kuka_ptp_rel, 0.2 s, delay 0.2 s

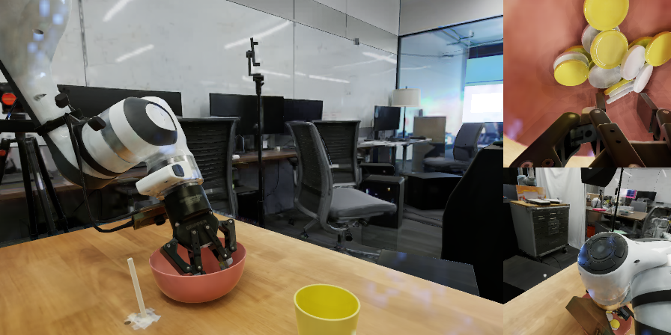R joints 55 42 -38 -122 -14 149 131, 540 66 33, 8 -52 -85, 99 -6 13, 39. Camera 270 -352 296, 63 76 -14, 77 -64 -2

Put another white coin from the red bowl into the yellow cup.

PTP_REL {A1 -0.04, A2 -0.01, A3 0.08, A4 0.04, A5 -0.06, A6 -0.04, A7 0.10}
